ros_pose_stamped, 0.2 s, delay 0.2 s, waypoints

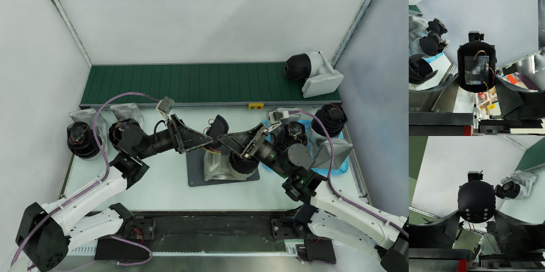R 179 -29 339, 56 80 23, 44 -5 -90, 73. L 177 15 336, 28 -94 18, -44 4 90, 73. Camera -175 8 951, 51 2 -86, 1 -100 -2
right_pose: {position: {x: 0.1790, y: -0.0290, z: 0.3386}, orientation: {x: -0.619, y: 0.067, z: -0.380, w: 0.685}}
right_gripper: {position: 0.0734}
left_pose: {position: {x: 0.1773, y: 0.0152, z: 0.3361}, orientation: {x: 0.640, y: -0.044, z: 0.267, w: 0.719}}
left_gripper: {position: 0.0732}

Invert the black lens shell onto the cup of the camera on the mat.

right_pose: {position: {x: 0.1784, y: -0.0296, z: 0.3385}, orientation: {x: -0.613, y: 0.066, z: -0.381, w: 0.689}}
right_gripper: {position: 0.0329}
left_pose: {position: {x: 0.1773, y: 0.0153, z: 0.3363}, orientation: {x: 0.639, y: -0.048, z: 0.265, w: 0.721}}
left_gripper: {position: 0.0864}
